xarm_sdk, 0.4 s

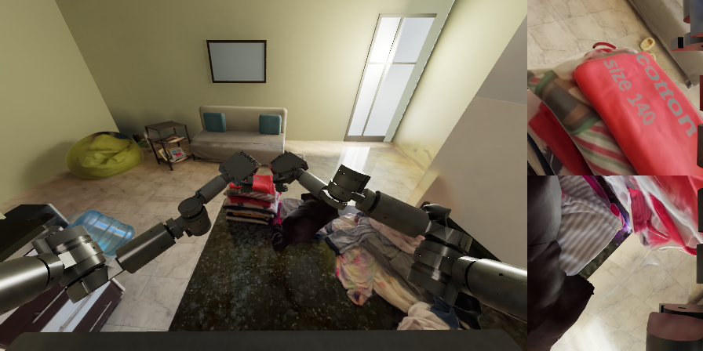R 635 -88 298, 27 -11 -96, -96 -3 -27, 43, tips -59 -65 138, -68 -114 135, -45 -133 135, -5 -90 64. L 643 74 301, 30 8 -95, 95 -17 28, 44, tips -59 84 128, -63 132 123, -41 159 128, -11 105 33. Base. Camera 50 1 724, 83 -1 -56, 0 -100 0
right.set_servo_cartesian([635.5, -87.7, 298.4, -164.1, -6.8, -89.9])
right.set_gripper_position(295)
right.move_thumb(-58.9, -64.6, 137.6)
right.move_index(-68.4, -114.0, 135.1)
right.move_middle(-45.2, -133.2, 134.6)
right.move_ring(-5.5, -89.9, 64.0)
left.set_servo_cartesian([643.5, 73.7, 300.5, 163.6, -7.1, 82.0])
left.set_gripper_position(289)
left.move_thumb(-59.3, 83.5, 128.3)
left.move_index(-63.0, 131.7, 123.0)
left.move_middle(-41.0, 158.5, 128.3)
left.move_ring(-11.0, 105.0, 32.9)
base.move(0.0, 0.0, 0.0)

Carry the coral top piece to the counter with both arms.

right.set_gripper_position(309)
right.move_thumb(-58.9, -65.4, 137.0)
right.move_index(-68.2, -113.6, 134.8)
right.move_middle(-45.0, -132.7, 134.3)
right.move_ring(-5.5, -89.9, 63.9)
left.set_servo_cartesian([643.6, 73.8, 300.6, 163.6, -7.0, 82.1])
left.set_gripper_position(299)
left.move_thumb(-59.2, 84.4, 127.6)
left.move_index(-62.8, 131.3, 122.9)
left.move_middle(-40.8, 158.0, 128.2)
left.move_ring(-11.2, 105.1, 32.2)
base.move(2.4, 20.5, -0.9)
